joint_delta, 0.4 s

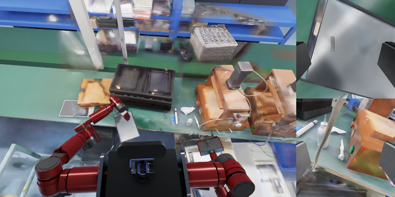R joints 53 -91 79 117 -51 -14 -153, 299 -439 133, 95 0 -33, 11 -95 30, 78. L joints -139 -102 150 -51 -39 80 -2, 511 147 53, 5 -15 -99, -77 -63 6, 78. Camera -104 -15 1253, 54 -3 -84, -4 -100 0

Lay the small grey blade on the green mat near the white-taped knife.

R500500500500500500500499 L462477559605462418536500
